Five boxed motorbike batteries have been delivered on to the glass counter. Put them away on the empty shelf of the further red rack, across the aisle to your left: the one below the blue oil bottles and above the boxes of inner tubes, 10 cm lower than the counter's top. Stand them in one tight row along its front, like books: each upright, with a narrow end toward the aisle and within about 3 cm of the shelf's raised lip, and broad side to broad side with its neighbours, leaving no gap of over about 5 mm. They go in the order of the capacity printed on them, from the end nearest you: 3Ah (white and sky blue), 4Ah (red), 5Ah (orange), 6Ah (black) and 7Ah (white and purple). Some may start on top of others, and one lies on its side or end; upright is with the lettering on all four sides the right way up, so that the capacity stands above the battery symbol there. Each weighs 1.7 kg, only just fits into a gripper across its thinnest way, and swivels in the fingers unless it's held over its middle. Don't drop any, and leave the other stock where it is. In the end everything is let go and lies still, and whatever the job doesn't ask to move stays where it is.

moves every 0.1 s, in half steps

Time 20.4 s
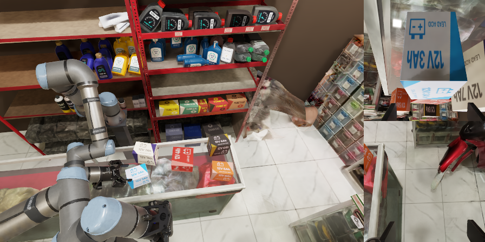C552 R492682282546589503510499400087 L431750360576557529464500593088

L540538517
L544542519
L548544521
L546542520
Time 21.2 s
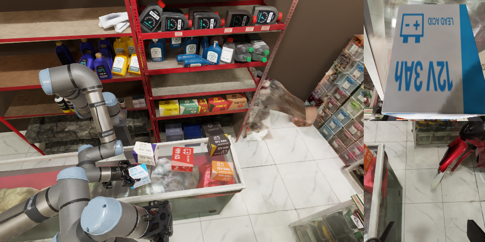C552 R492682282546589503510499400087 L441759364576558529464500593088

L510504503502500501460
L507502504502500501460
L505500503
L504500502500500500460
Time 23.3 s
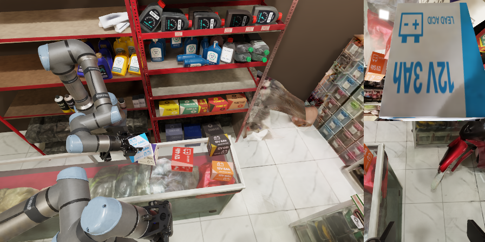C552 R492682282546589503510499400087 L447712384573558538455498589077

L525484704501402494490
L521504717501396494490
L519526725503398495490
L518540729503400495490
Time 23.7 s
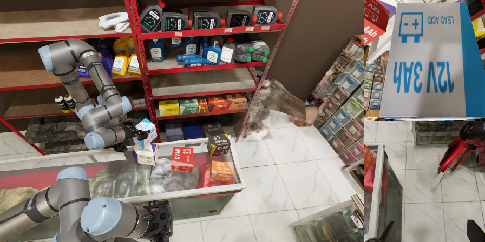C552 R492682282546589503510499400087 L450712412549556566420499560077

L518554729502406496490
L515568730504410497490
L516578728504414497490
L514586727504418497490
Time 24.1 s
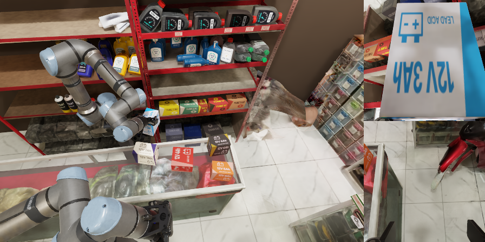C552 R492682282546589503510499400087 L453720440521555581403499526077

L512592726503426499490
L513596724501434498490
L513600724501446498490
L513604724501458498490
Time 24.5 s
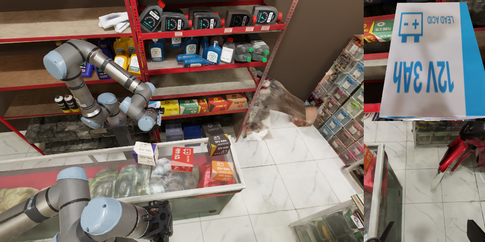C552 R492682282546589503510499400087 L455732467497554584400499498077

L513606724501472498490
L513608724501484498490
L512608722501492498490
L510606721
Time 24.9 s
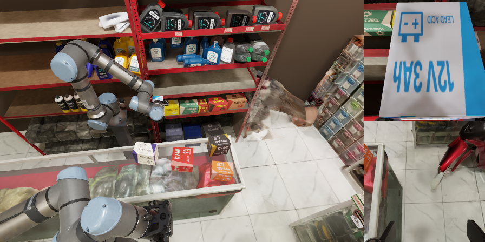C552 R492682282546589503510499400087 L457746493490555583401499489077

L509602715
L507598710
L504594707
L501594708
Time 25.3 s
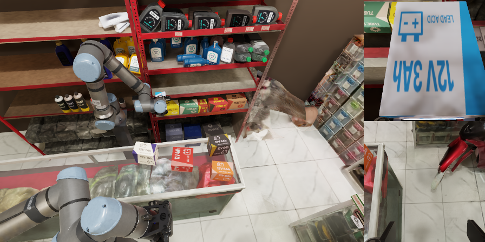C552 R492682282546589503510499400087 L459759517490555583401499488077

L498590701
L497586694
L492572667
L490556640
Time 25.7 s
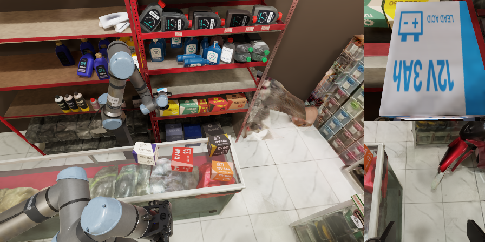C552 R492682282546589503510499400087 L459769539490555583401499488077

L492534594
L494518557
L499506533
L501500516
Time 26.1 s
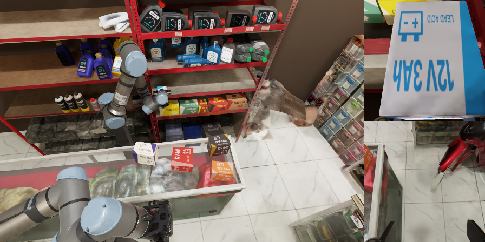C552 R492682282546589503510499400087 L458773548490554583401499488077

L502498510
L502496505
L503496504
L502496501
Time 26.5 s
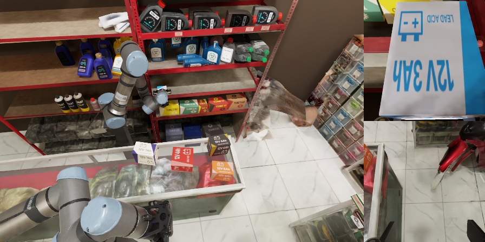C552 R492682282546589503510499400087 L458773549490554583401499488077

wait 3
L497500514
L498502528
L494504557
L492510581
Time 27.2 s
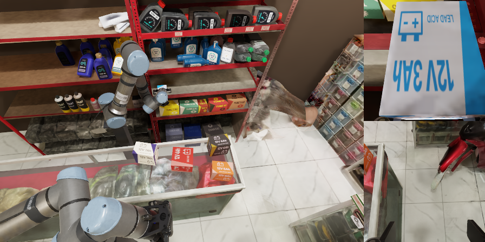C552 R492682282546589503510499400087 L458773551490554584401500488077

L489510606
L487510623
L484510633
L484508639
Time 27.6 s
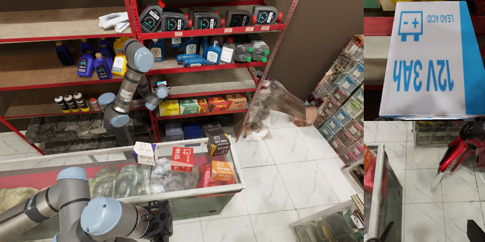C552 R492682282546589503510499400087 L457773563490554584401500488077

L484506634
L483506627
L486504607
L488504588
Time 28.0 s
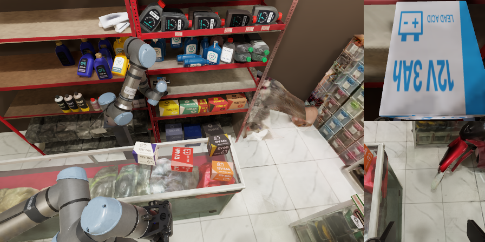C552 R492682282546589503510499400087 L455774579490554584401500488077

L493516561
L495528542496500498490
L497542525
L498552517494500499490
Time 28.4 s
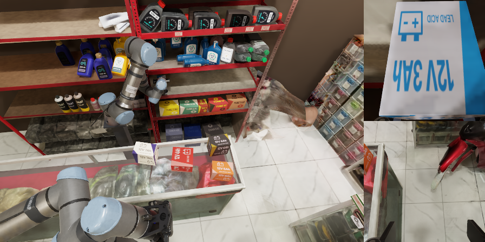C552 R492682282546589503510499400087 L454776586490554583401500488077

L498552508
L500550504
L500536504496500498514
L500526504498500499511
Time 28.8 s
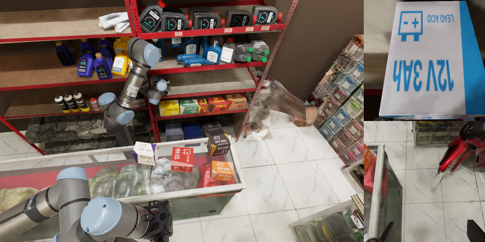C552 R492682282546589503510499400087 L454782587490556582401500488077

L500514504498500499511
L499508502498500499511
L500506500500502500511
L499508497
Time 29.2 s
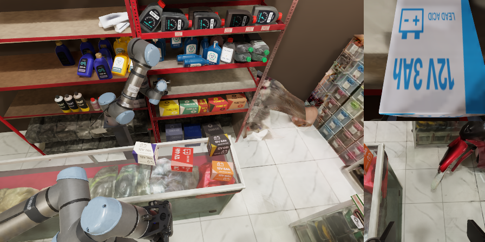C552 R492682282546589503510499400087 L454782588490556582401501488088

L499508497
L499508497
L499506497
L498504499
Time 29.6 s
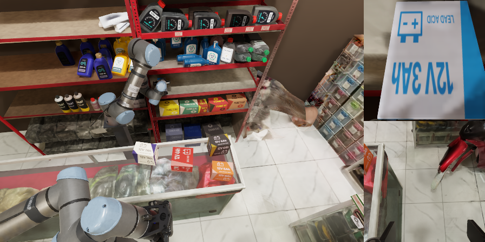C552 R492682282546589503510499400087 L454783588491556582401500489088

hold
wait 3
L504486482
L505472462
L508460442
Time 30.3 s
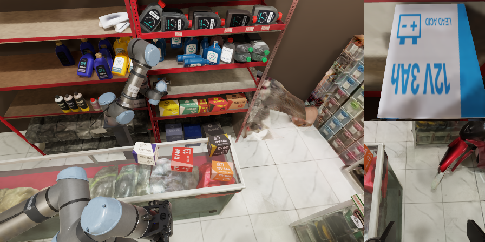C552 R492682282546589503510499400087 L454783586490556582401500488088

L512450430
L521452417500504500500
L529456408500510500500
L550458380500528500500
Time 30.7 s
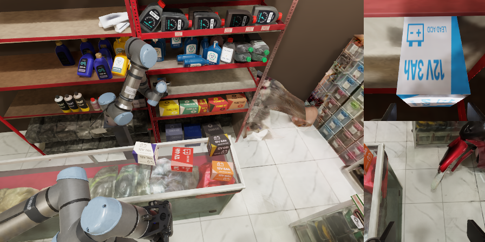C552 R492682282546589503510499400087 L456778578491556582401500489088

L567458353500542500500
L583454325500552500500
L595452304500558500500
L600452291500558500500
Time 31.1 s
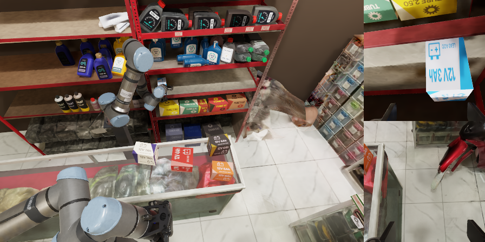C552 R492682282546589503510499400087 L465772557508556582400500509088

L602452285500558500500
L602454281500554500500
L603454279498552499500
L601456278500548500500
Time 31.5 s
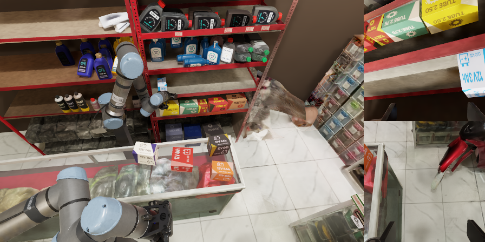C552 R492682282546589503510499400087 L477767535524557579404500530088

L601456278500546500500
L604458277500546500500
L604458277500544500500
L605460275500544500500
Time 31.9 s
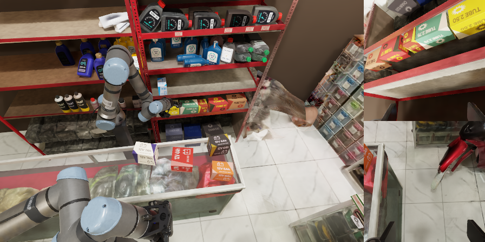C552 R492682282546589503510499400087 L491762505540557572413500549088

L603460274500544500500
L603462274500544500500
L603464274500544500500
L604466273498542499500
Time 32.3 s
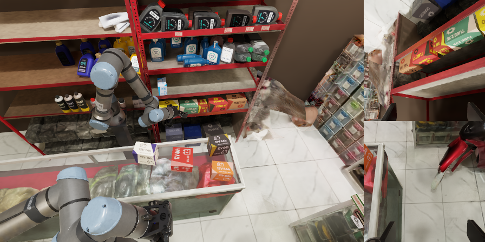C552 R492682282546589503510499400087 L503758479553557563423499564088

L604468273498542499500
L602470272500544500500
L602472272500544500500
L602474272500546500500
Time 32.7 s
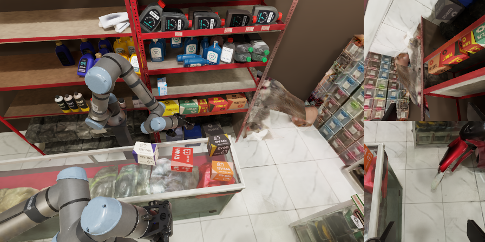C552 R492682282546589503510499400087 L516754452563557552436500577088

L602478272500546500500
L603480270500548500500
L603482270500548500500
L603484270500552500500
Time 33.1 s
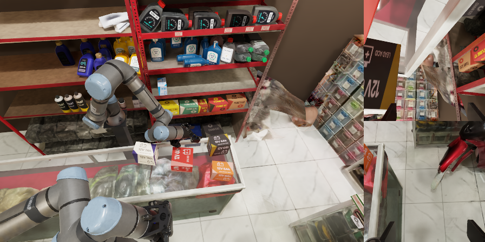C552 R492682282546589503510499400087 L527752428571557541450500587088

L601484269500554500500
L600488271500558500500
L600490271500562500500
L598494281500568500500
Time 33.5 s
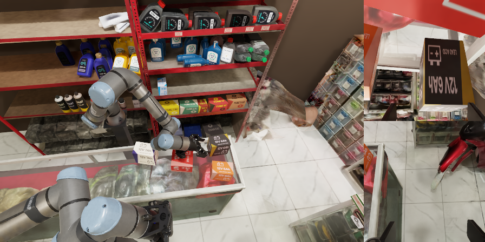C552 R492682282546589503510499400087 L541750398579558521474500597088

L594496290500574500500
L579500325500566500500
L565504358501558498500
L544502406501540498500
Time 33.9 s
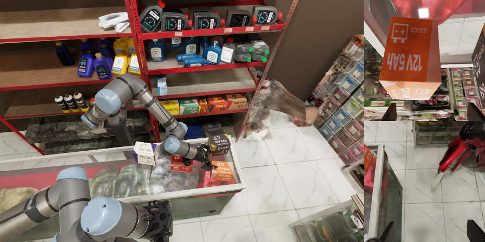C552 R492682282546589503510499400087 L550750378582558501499500600088

L526502442501526498500
L515500469498514499500
L507500486498508499500
L504500493
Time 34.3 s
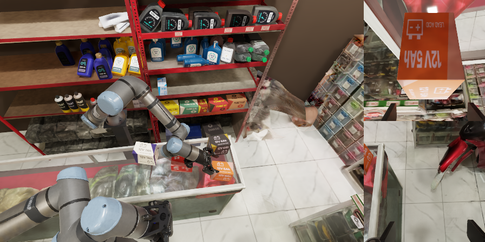C552 R492682282546589503510499400087 L553751371581557492509500600088

L504498497
hold
hold
hold
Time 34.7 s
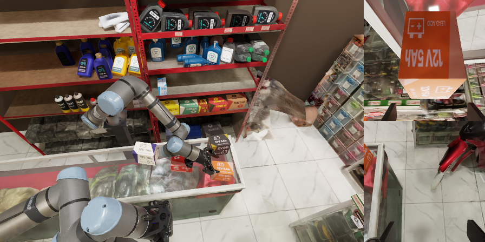C552 R492682282546589503510499400087 L554751371582557491511500599088

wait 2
L507512499
L517522497
L526532497
L535538497
L539540497
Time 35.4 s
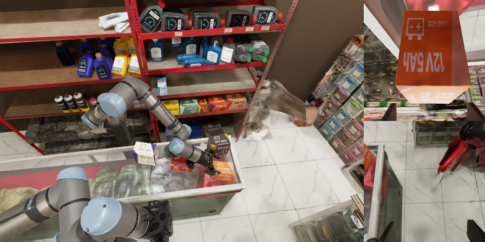C552 R492682282546589503510499400087 L557754370582557491510500599088

L545542495
L544540497
L540538495
L530528497
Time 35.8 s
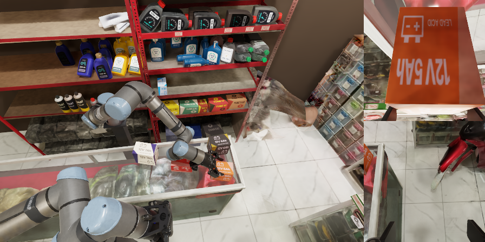C552 R492682282546589503510499400087 L561758370582557491510500599088

L519518498
L512510499500498500460
L507506499500498500460
L504502500500498500460
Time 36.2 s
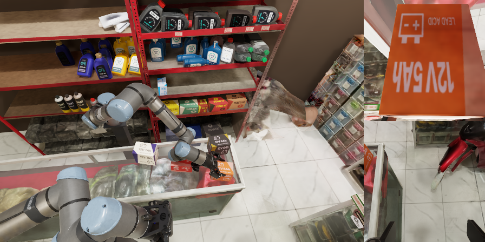C552 R492682282546589503510499400087 L564760370582557491510500599088

hold
L500502500502500501460
L498502499502500501460
L498502499500500500460
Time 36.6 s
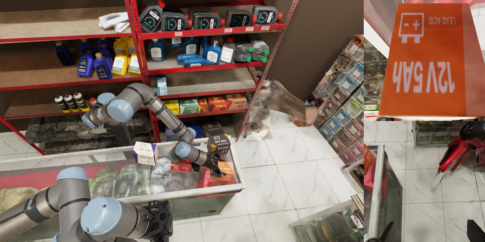C552 R492682282546589503510499400087 L564760370582557492510500600075

L498502499500500500460
hold
L498482499
L498464499
L495426506
L494386513
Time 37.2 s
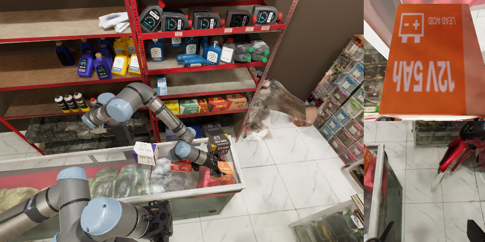C552 R492682282546589503510499400087 L563759370581558493509500600075

L486344533
L476318555
L467320582499490497490
L457324602499480497490
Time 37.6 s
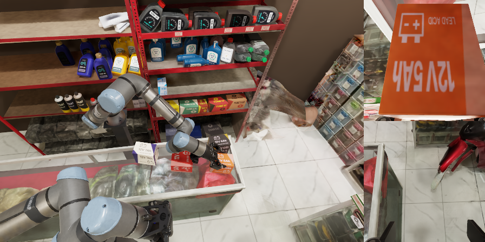C552 R492682282546589503510499400087 L561741375581558493509500600075

L446342629500458496490
L438356654498440495490
L430380680498426495490
L423402698498418495490
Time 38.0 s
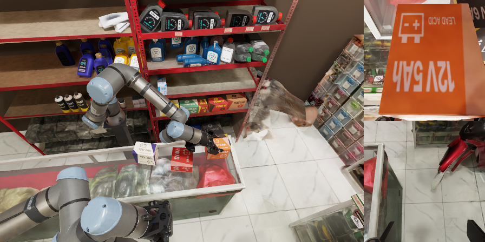C552 R492682282546589503510499400087 L554725393581558511487499599075

L420430715500418496490
L419452725501420494490
L419478730501424494490
L420498733501428494490
